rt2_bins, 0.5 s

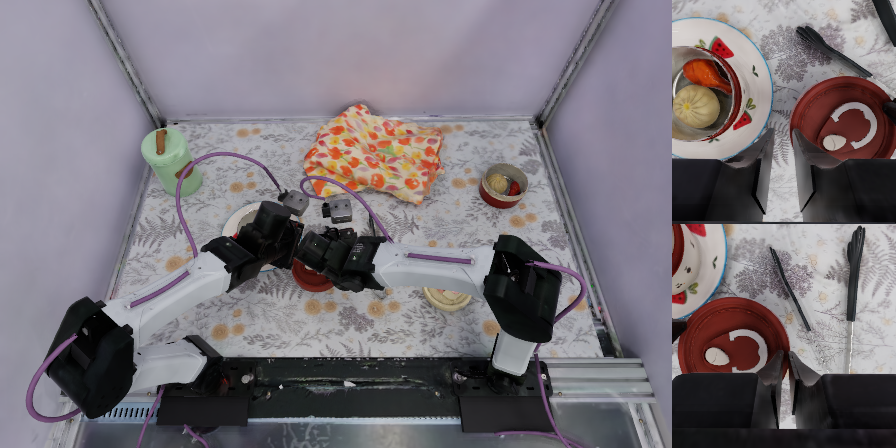R 236 25 105, 71 9 -70, 15 -99 2, 7. L 259 136 111, 63 -30 -72, -43 -90 1, 20. Camera -176 19 937, 52 2 -86, 0 -100 -2

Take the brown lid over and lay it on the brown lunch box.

0 128 128 128 128 128 128 255 110 154 154 128 128 129 196
